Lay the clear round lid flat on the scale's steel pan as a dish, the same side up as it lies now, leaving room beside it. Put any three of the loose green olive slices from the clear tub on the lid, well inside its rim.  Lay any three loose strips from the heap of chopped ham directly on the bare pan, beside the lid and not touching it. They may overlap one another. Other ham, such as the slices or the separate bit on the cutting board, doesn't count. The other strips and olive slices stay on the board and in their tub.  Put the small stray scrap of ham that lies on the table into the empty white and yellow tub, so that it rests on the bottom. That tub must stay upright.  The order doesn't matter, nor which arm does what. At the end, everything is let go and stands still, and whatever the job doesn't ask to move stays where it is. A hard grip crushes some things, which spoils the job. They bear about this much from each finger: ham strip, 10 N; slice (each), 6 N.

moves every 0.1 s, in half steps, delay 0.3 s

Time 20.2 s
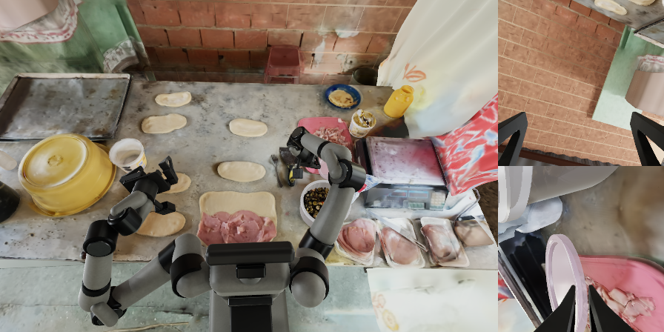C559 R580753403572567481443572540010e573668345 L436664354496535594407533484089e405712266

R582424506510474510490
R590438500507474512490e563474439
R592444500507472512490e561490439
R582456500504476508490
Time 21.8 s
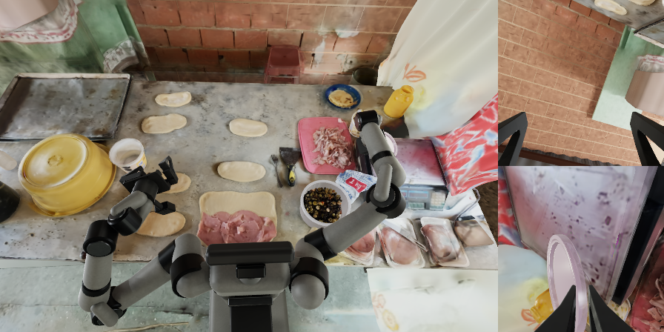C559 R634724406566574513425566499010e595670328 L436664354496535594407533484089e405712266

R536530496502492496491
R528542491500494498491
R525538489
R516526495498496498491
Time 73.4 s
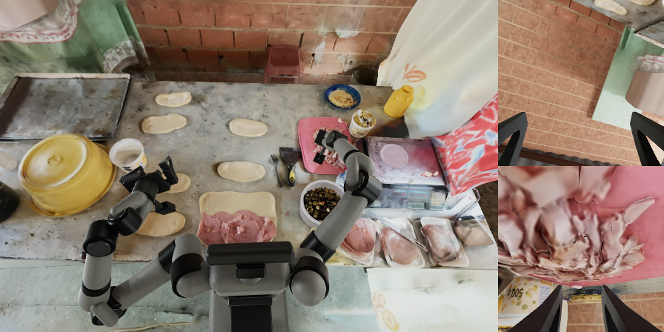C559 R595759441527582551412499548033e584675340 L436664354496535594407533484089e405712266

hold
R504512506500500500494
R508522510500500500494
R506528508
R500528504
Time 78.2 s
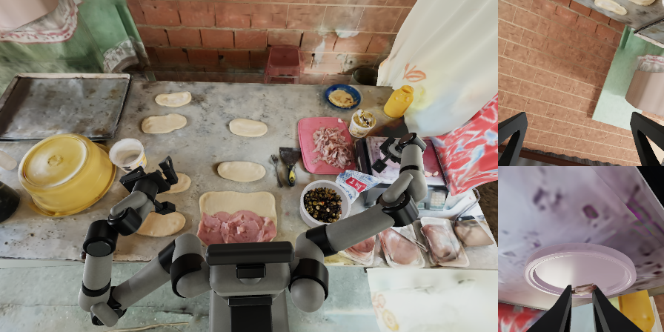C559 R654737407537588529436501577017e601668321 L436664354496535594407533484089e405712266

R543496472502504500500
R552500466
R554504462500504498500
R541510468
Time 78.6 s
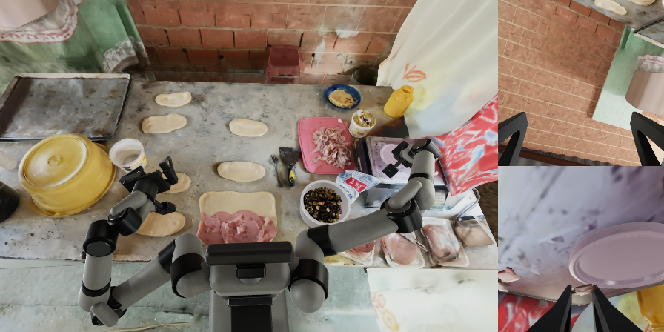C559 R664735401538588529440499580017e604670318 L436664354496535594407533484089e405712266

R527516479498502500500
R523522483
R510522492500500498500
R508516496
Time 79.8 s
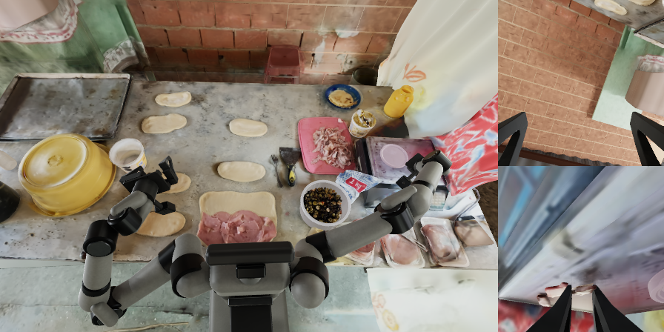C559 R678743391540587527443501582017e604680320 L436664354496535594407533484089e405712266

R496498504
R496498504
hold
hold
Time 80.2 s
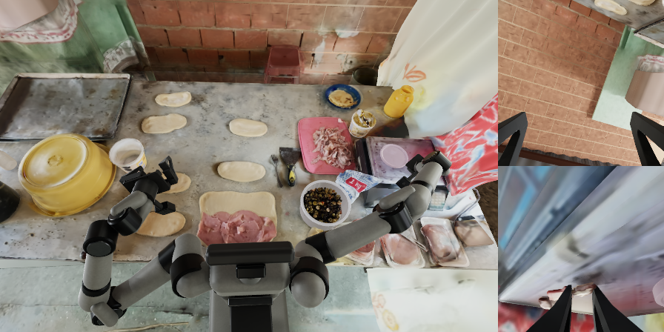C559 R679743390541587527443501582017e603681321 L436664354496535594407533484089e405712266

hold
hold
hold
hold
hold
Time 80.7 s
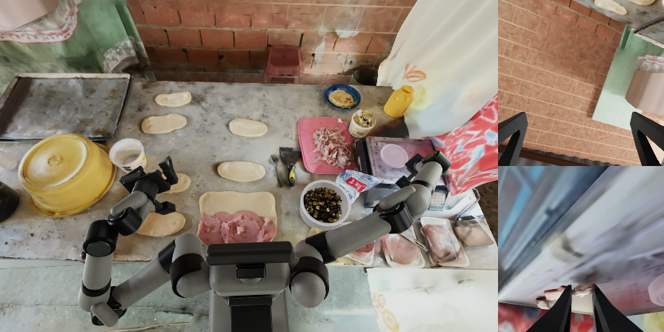C559 R678743391540587528443500582017e603681321 L436664354496535594407533484089e405712266

R502500500500500500509
R500500500500500500509
R500502498500500500506
hold
R506498496
R504500496
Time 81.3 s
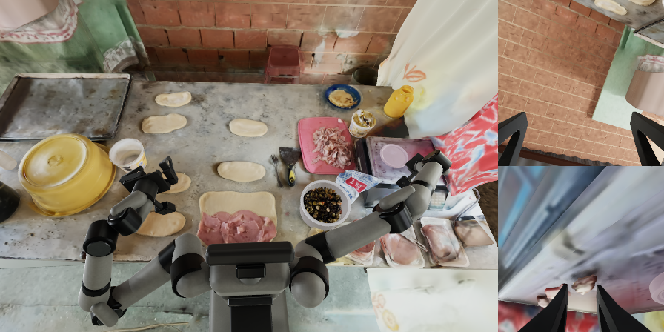C559 R678743391540587528443501582024e603681321 L436664354496535594407533484089e405712266

R487468485494498506500
R469440473489496512500
R441420467487490519500
R424424461483486527500
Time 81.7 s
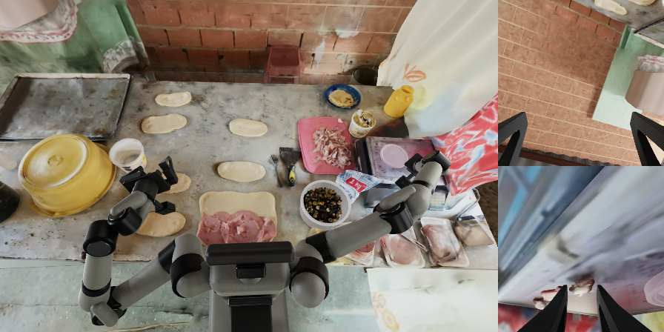C559 R677743391539588528442500582024e604681320 L436664354496535594407533484089e405712266

R428444459485488525500
R440462463489490520500e501460472
R437466469491488522500
R457476486495492514500
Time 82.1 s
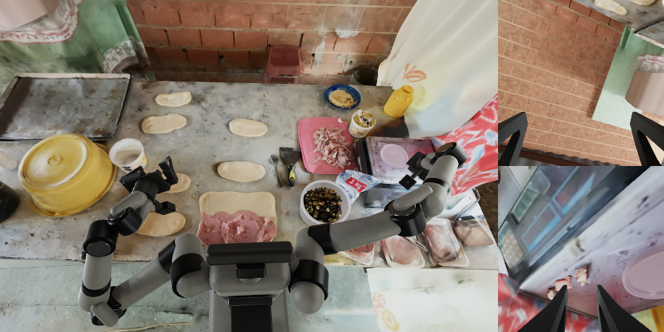C559 R666730381525595517437503578024e605668315 L436664354496535594407533484089e405712266

R459482482495492512500
R443484469495488516500
R435470469497486520500
R457474486499490512500
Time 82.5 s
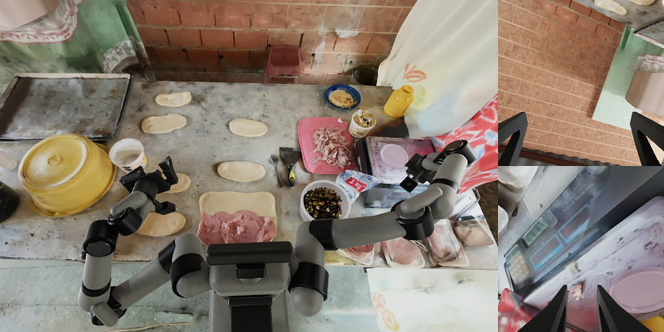C559 R657726374513599510433501574024e604661311 L436664354496535594407533484089e405712266

R455484486504490510500
R439494469505486512500
R431486473511484515500
R452474500514488509500
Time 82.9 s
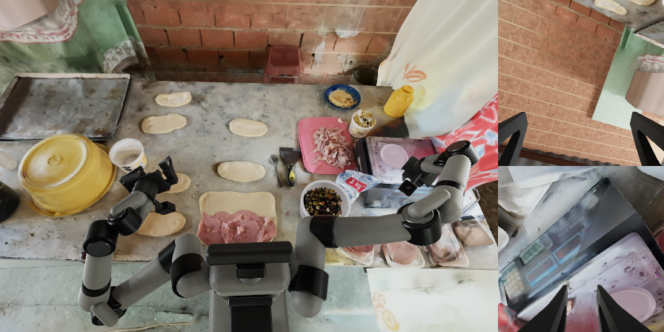C559 R648722368503600507428497569024e603654305 L436664354496535594407533484089e405712266

R456486502516488503500
R442506489518488503500
R425510481518486505500
R454490498516490501500
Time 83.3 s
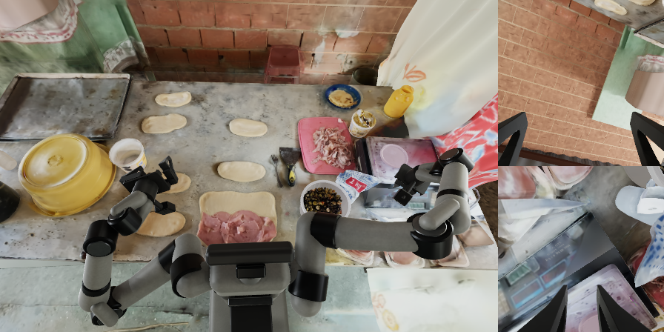C559 R637722362495599511423489563024e602647296 L436664354496535594407533484089e405712266

R458492504510494496500
R446512502508498494500
R424524495506496498500
R452510500
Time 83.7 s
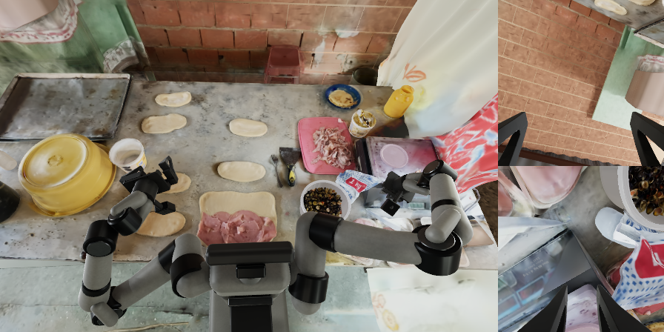C559 R626725359492598519419482556024e598641287 L436664354496535594407533484089e405712266

R456504506502502498500
R446512508498506496500
R422522504494502500500
R452514502
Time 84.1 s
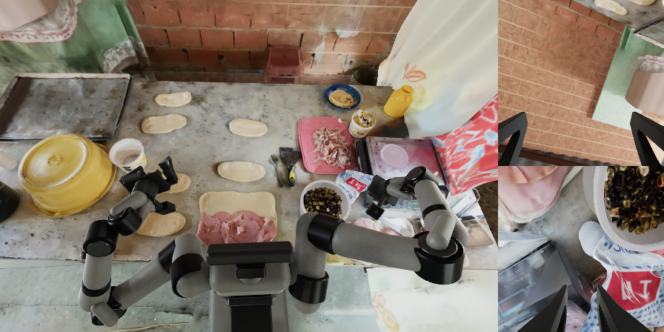C559 R615729358493597522417482554024e595638283 L436664354496535594407533484089e405712266

R452514504494504500500e494492510
R444518507490508496500e495494514
R424528505488506499500
R450520502492504502500
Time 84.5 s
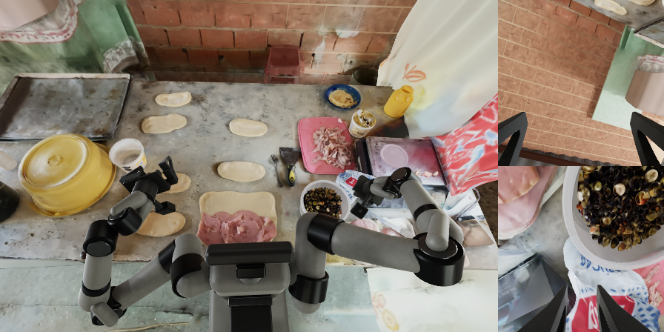C559 R604732359496598519418485556024e594637282 L436664354496535594407533484089e405712266

R450520506492504500500
R442526509488508497500
R428532507486506501500
R448526504490504504500
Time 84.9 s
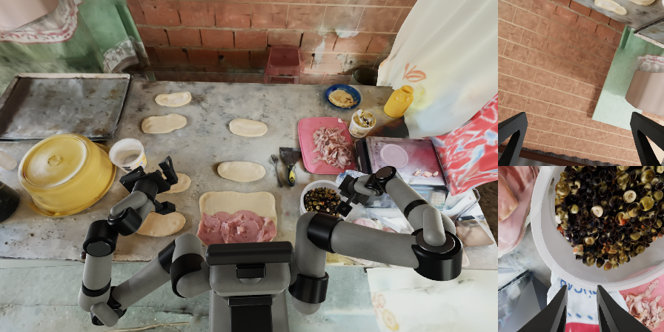C559 R594736359499599513421492561024e595637285 L436664354496535594407533484089e405712266

R464526502494504502500
R472528503496504502500
R470526501496502502500e522532509
R476520503496502502500e520532505
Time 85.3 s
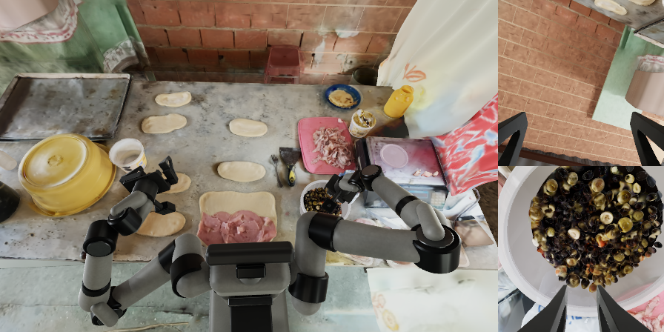C559 R585741361501600505424497565024e598641289 L436664354496535594407533484089e405712266

R480514507
R487508511500500500500
R492510506
R490512504498502500500
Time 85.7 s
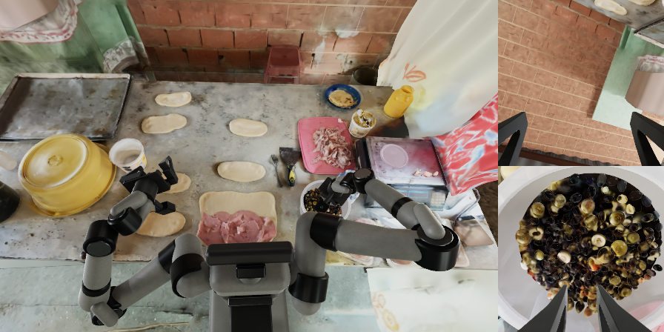C559 R580747360499600501425499566024e601646291 L436664354496535594407533484089e405712266

R490512502
R488510503
R492504504
R494500502e506512496
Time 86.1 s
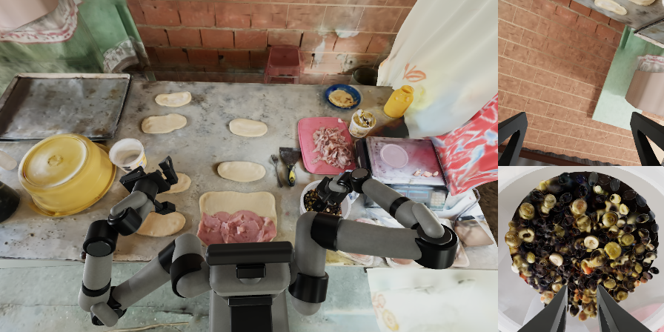C559 R579748361500600500426500567024e602648292 L436664354496535594407533484089e405712266

R496498502e504510496
R496496506
R500494510
R500496506
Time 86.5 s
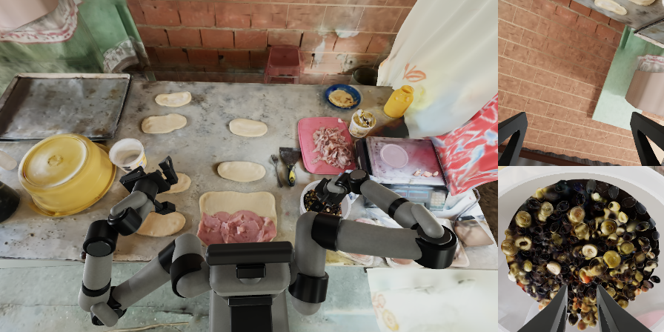C559 R577750360500600499426500567024e603650292 L436664354496535594407533484089e405712266

hold
hold
R500512502
R500522502
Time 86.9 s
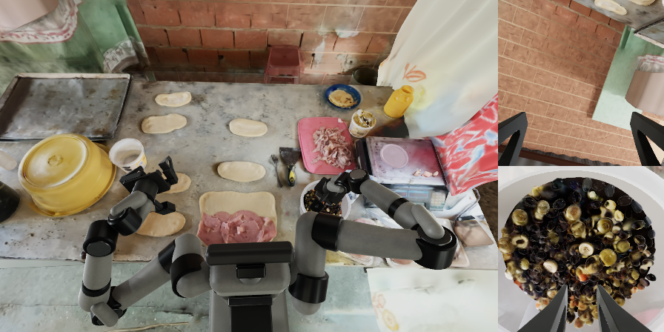C559 R577750361500600500426500567024e603651292 L436664354496535594407533484089e405712266

R500526502
R498524500
R500520500
R500516500
R498516500
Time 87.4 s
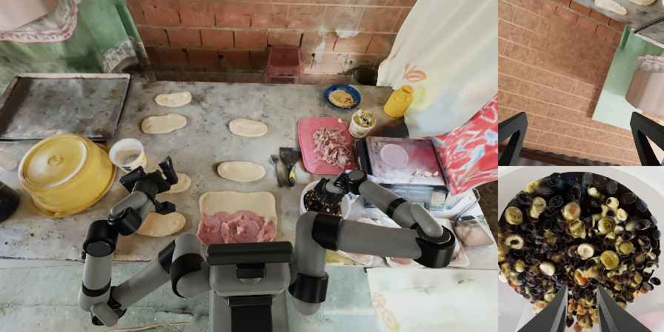C559 R578752362501600500425500567024e604652293 L436664354496535594407533484089e405712266

R498518500
R498518498
R500512498
R500506498
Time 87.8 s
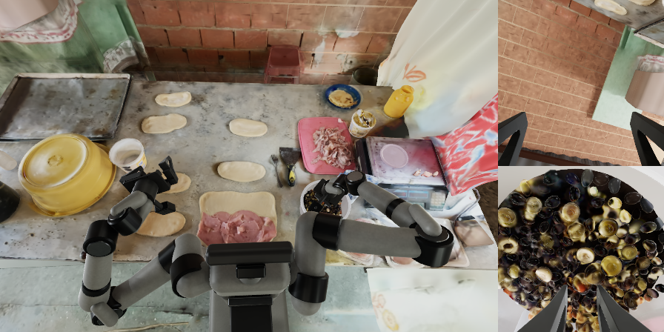C559 R578755362501600500425500567024e605654294 L436664354496535594407533484089e405712266

R500504500
R498504500e502510496
R498504500
R498498504
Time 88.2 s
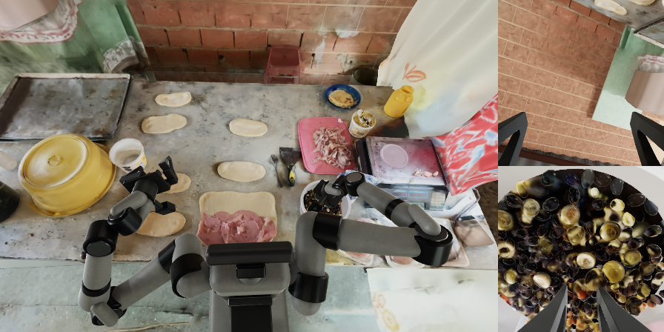C559 R578756362501600500425500567024e605655295 L436664354496535594407533484089e405712266

hold
R500504494
R498502496
hold
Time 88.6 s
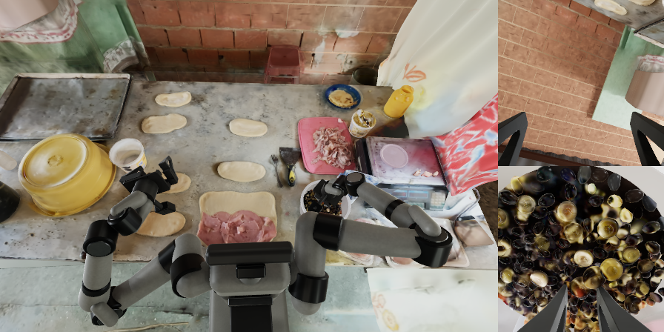C559 R578757363500600501426499567024e606656295 L436664354496535594407533484089e405712266

hold
hold
hold
hold
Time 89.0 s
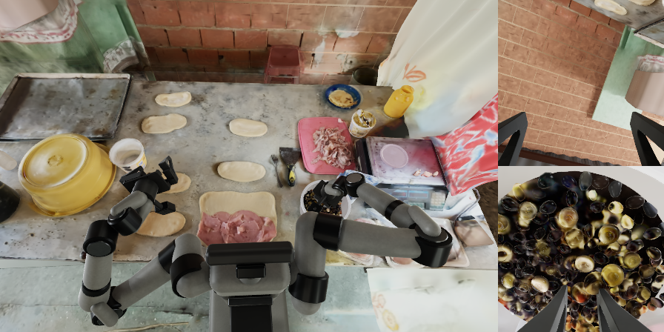C559 R577757362500600500426500567024e606656295 L436664354496535594407533484089e405712266

hold
R502502500500500500490
R502502500500500500490
R500502500500500500494
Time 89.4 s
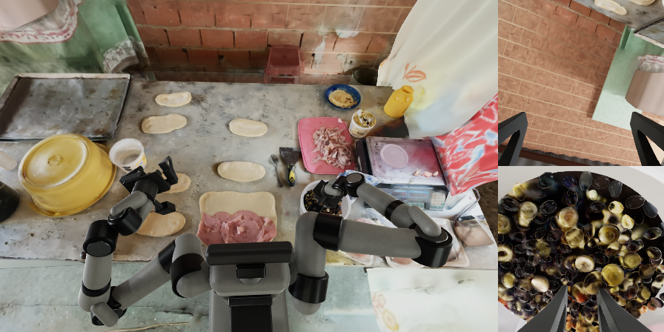C559 R577757362500600500426500567024e606656295 L436664354496535594407533484089e405712266

hold
hold
hold
R498490500
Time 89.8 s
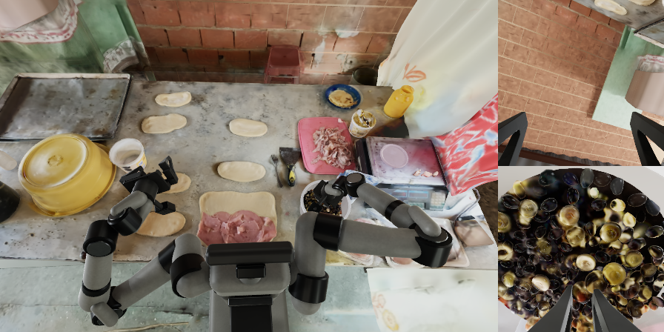C559 R578757362500600500426500567016e606656294 L436664354496535594407533484089e405712266

R500478500
R500462500
R500452500
R498466500
R498484502
R494496500
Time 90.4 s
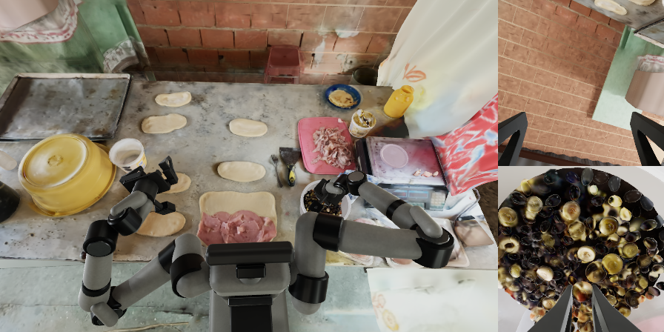C559 R578753362500600500426500568016e605655293 L436664354496535594407533484089e405712266

R494496498
R494496498
R494496498
hold
hold
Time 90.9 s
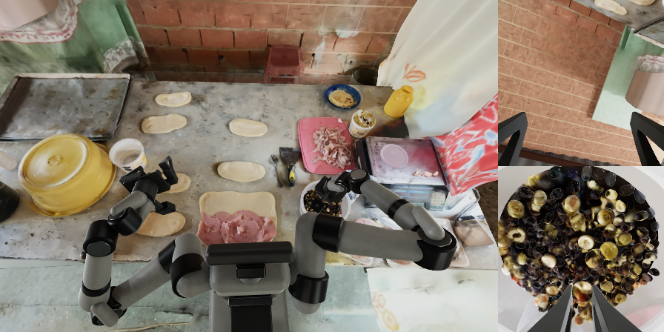C559 R579750363501600501426500567016e604653292 L436664354496535594407533484089e405712266

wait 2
R503476520500502498500
R506454538502502494500
R513450561504502492500
R517460563504502492500
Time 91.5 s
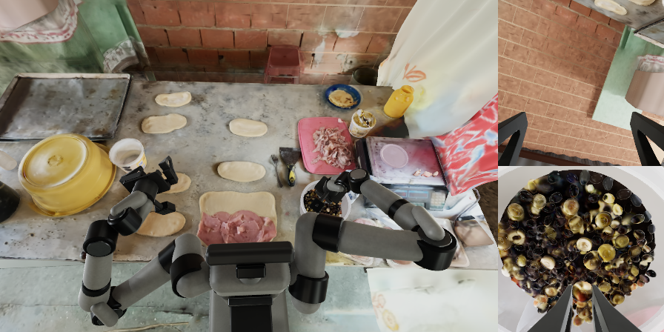C559 R578749362500600500426501567016e604653292 L436664354496535594407533484089e405712266

R515466565504502494500
R506478542
R514480545502500496500
R524480553502500494500
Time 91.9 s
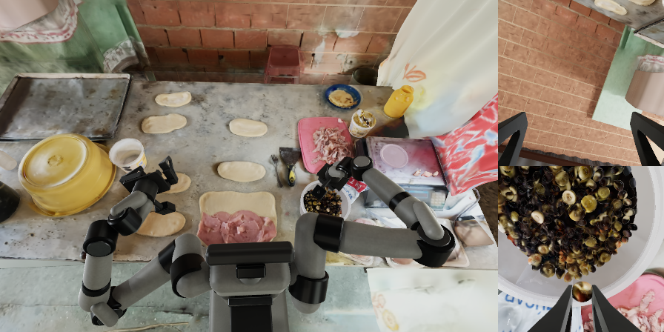C559 R581740373507600502427504569016e605655295 L436664354496535594407533484089e405712266

R531474567504502494500
R518486541
R526490537502502496500
R542488544504500494500
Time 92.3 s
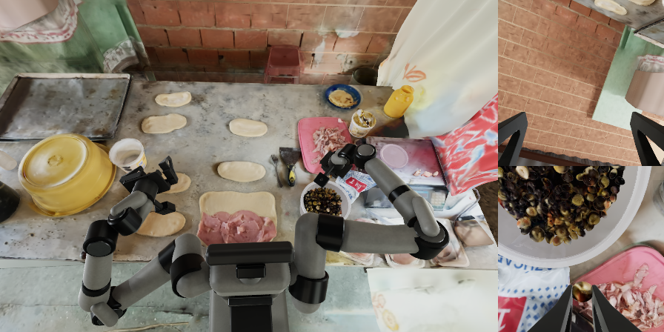C559 R585734384511599504428505569016e607661300 L436664354496535594407533484089e405712266

R556484555506502494500
R537494534
R539502526502502496500
R555500528504500494500
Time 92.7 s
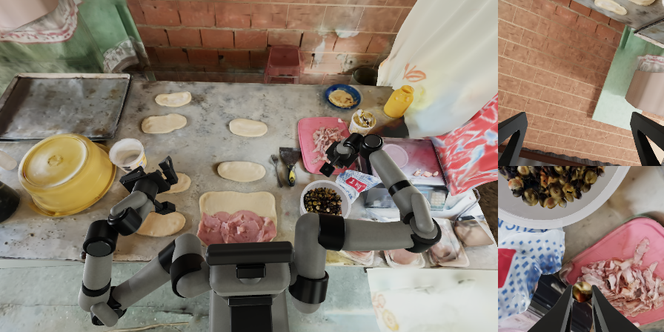C559 R592730392514599506428506569016e608667305 L436664354496535594407533484089e405712266

R572496535506502494500
R549500524
R545506518502502496500
R559504519506500494500
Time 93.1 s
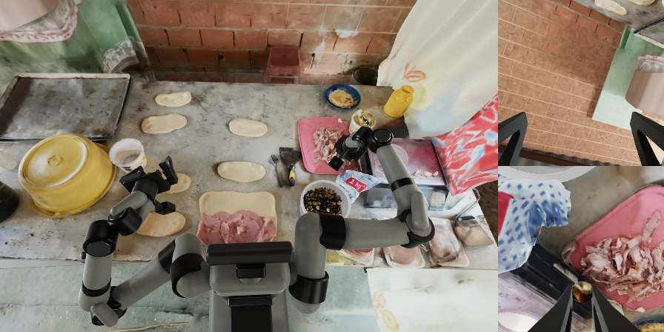C559 R602729399516598509428506570016e607671308 L436664354496535594407533484089e405712266

R575502521508504494500
R549504514504502498500
R545508516506500496500
R557506517510500494500
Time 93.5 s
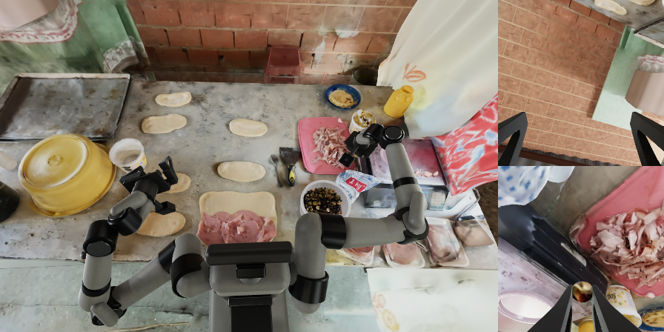C559 R613728403520597512429506570016e607675312 L436664354496535594407533484089e405712266

R575504517512504493500
R554508508506502494500
R546512510506500496500
R557514513510500494500
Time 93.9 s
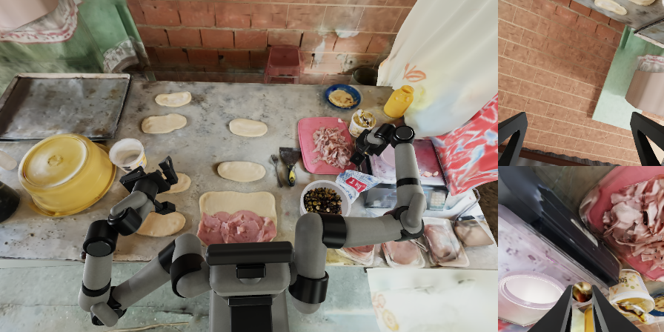C559 R625728406523596518430504571016e607678314 L436664354496535594407533484089e405712266

R573514513512502491500
R550514508508500494500
R542520508508500496500
R556524511510500492500
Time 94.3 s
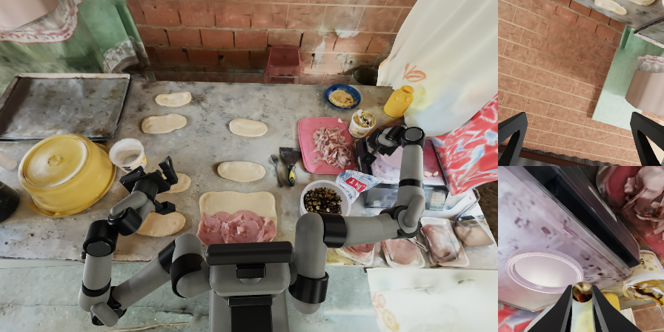C559 R638728408529593524430503572016e606681316 L436664354496535594407533484089e405712266

R564528507510502490500
R544528506508500494500
R526532505506500498500
R522530503
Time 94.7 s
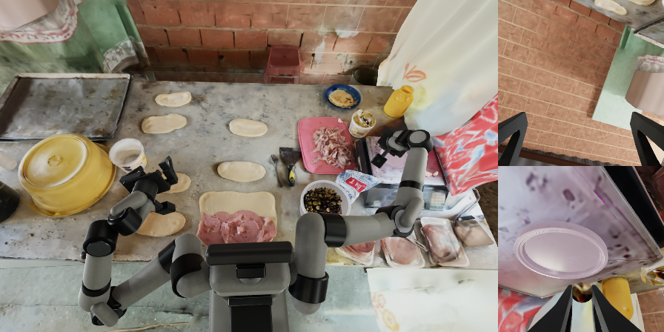C559 R649730410535589531431502572016e605684318 L436664354496535594407533484089e405712266

R516530503504502498500e496524506
R512526505e498524502
R510520504
R508522502502500498500
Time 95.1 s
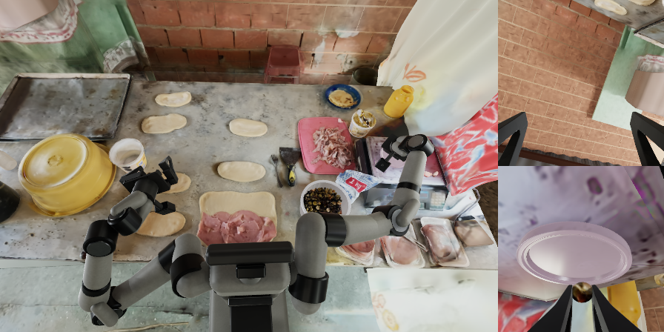C559 R655735410536587534430501572016e604687319 L436664354496535594407533484089e405712266

R508514504
R510516502
R512518501
R506516502
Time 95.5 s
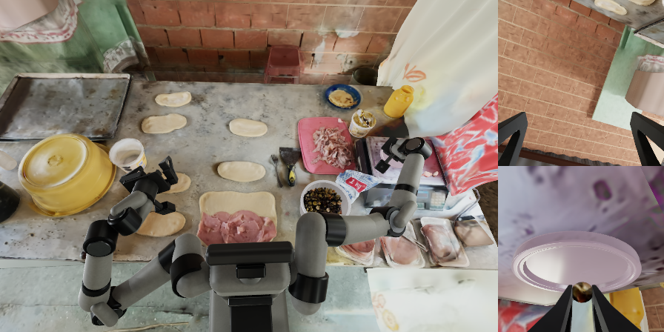C559 R657738411537586536430500572016e604690320 L436664354496535594407533484089e405712266

R502504506
R502500504e502504494
Re504506492
hold
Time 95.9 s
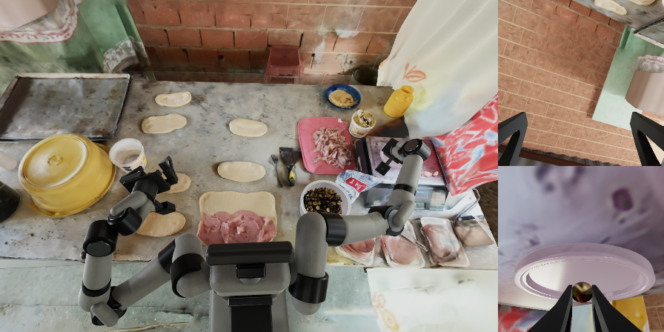C559 R658741410537586535430501572016e603691321 L436664354496535594407533484089e405712266

R502504500
hold
hold
hold
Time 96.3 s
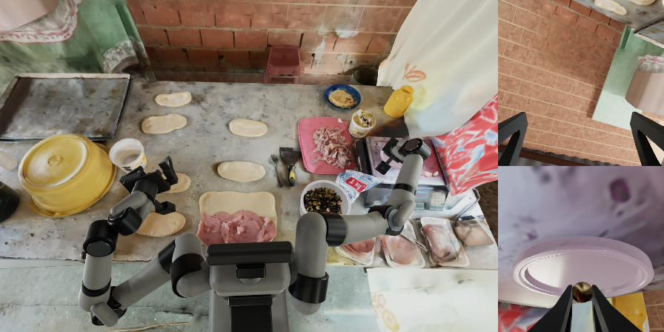C559 R658740411537586536430500572016e603691321 L436664354496535594407533484089e405712266

hold
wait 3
R500500500502500498510
R500500500502500500510
R498504496500500500507
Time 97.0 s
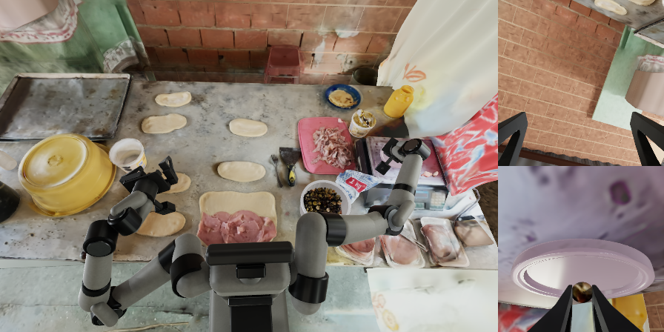C559 R658741411538585536430501572016e603691321 L436664354496535594407533484089e405712266

hold
hold
hold
R480466501494498502500
